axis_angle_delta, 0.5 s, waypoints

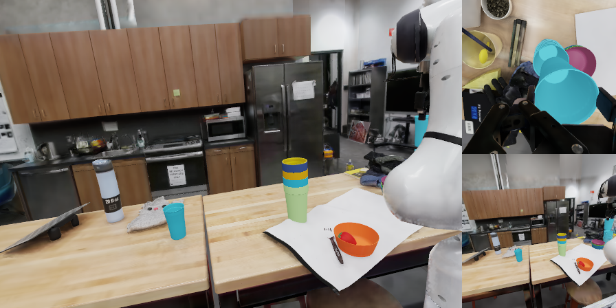R 434 -496 325, 3 0 -100, -12 99 -1, 74. Camera -222 447 479, 94 -24 -24, -27 -96 -10

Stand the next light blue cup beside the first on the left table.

position: -0.6 -0.7 0.1; rotation: 0.14 0.86 -0.49 2.4; gripper: 3.4
